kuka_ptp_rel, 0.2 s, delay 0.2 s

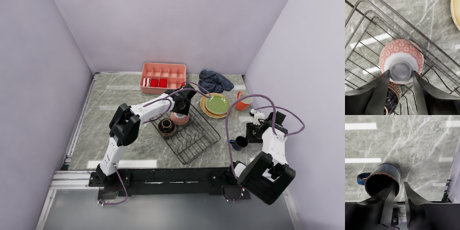R joints -38 65 40 -44 -15 -35, 188 -419 85, 44 0 -90, 0 -100 0, 20. L joints -49 127 107 -43 -16 -29, 359 -58 94, 50 -15 -85, -27 -96 1, 47. Camera -126 10 857, 51 -2 -86, -1 -100 2

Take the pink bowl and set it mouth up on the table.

R: PTP_REL {A1 4.95, A2 1.63, A3 5.43, A4 -5.60, A5 -4.33, A6 6.99}
R: GRIP(29.8)
L: PTP_REL {A1 0.26, A2 -0.73, A3 3.70, A4 -4.16, A5 0.49, A6 -0.10}
L: GRIP(2.6)
